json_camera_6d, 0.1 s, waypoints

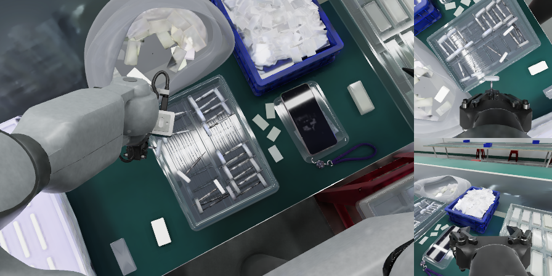R 428 -173 984, -64 -38 66, 62 -77 16, 89. L -133 18 1030, 0 21 98, -11 97 -20, 5. Camera 1144, 0 -20 -98
{"right": {"position": [0.428, -0.173, 0.984], "rotation": [-0.447, -0.517, -0.729, 0.620, -0.767, 0.164], "gripper": 0.089}, "left": {"position": [-0.133, 0.018, 1.030], "rotation": [0.994, 0.107, -0.023, -0.109, 0.973, -0.205], "gripper": 0.005}}

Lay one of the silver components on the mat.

{"right": {"position": [0.428, -0.173, 0.984], "rotation": [-0.447, -0.517, -0.729, 0.620, -0.767, 0.164], "gripper": 0.089}, "left": {"position": [-0.143, 0.022, 1.024], "rotation": [0.979, 0.201, -0.042, -0.205, 0.958, -0.201], "gripper": 0.000}}
